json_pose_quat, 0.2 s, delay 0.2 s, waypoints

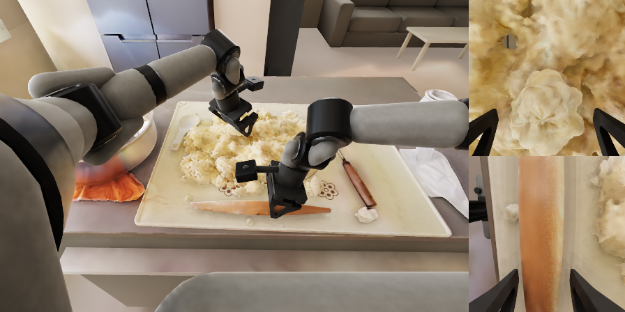R 351 -30 25, -11 21 -97, 99 -4 -12, 45. L 591 53 66, 21 -22 -95, -74 -67 -1, 87. Base. Camera 66 61 484, 70 0 -72, 0 -100 0
{"right": {"position": [0.351, -0.030, 0.025], "rotation": [0.114, -0.720, -0.684, -0.033], "gripper": 0.045}, "left": {"position": [0.591, 0.053, 0.066], "rotation": [0.057, 0.903, -0.402, 0.141], "gripper": 0.087}, "base": [0.000, 0.000, 0.000]}

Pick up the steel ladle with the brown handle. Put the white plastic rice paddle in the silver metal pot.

{"right": {"position": [0.351, -0.030, 0.055], "rotation": [0.118, -0.721, -0.682, -0.034], "gripper": 0.046}, "left": {"position": [0.591, 0.053, 0.086], "rotation": [0.056, 0.904, -0.401, 0.135], "gripper": 0.088}}
